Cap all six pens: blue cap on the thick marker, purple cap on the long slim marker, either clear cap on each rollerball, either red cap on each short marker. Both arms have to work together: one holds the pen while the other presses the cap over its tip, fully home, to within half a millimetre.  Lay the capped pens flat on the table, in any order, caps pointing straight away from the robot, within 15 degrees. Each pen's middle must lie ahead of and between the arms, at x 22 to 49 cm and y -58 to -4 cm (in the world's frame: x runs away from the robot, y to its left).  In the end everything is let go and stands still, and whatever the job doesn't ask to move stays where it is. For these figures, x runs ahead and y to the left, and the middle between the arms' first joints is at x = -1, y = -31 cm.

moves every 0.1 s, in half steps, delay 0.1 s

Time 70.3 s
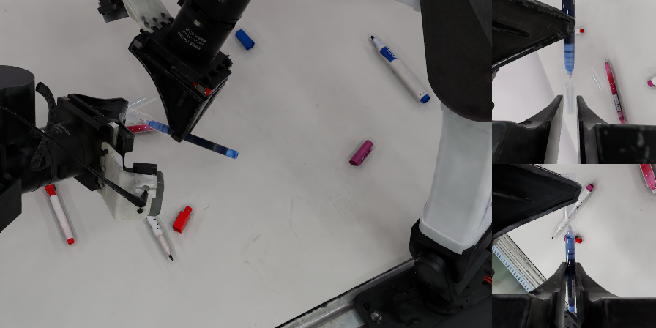C559 R475647347445578469529552580009 L465646355563546563480588456014

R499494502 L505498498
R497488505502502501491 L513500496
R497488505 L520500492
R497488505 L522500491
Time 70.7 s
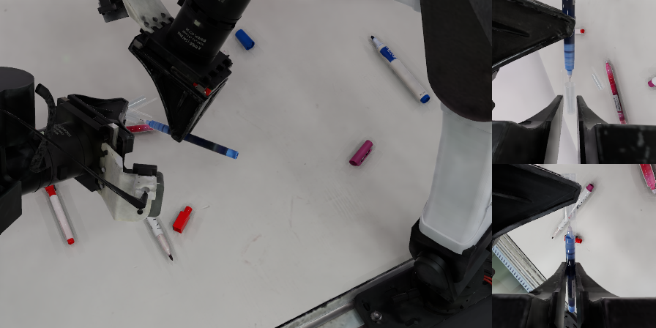C559 R475647347445578469529552580009 L466646355563545563480588457014

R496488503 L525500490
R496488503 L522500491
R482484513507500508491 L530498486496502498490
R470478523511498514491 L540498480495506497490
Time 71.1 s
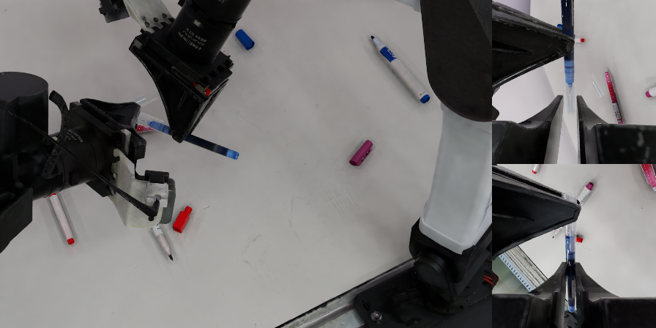C559 R475647347446578469531552579009 L470646353565545562479588458014

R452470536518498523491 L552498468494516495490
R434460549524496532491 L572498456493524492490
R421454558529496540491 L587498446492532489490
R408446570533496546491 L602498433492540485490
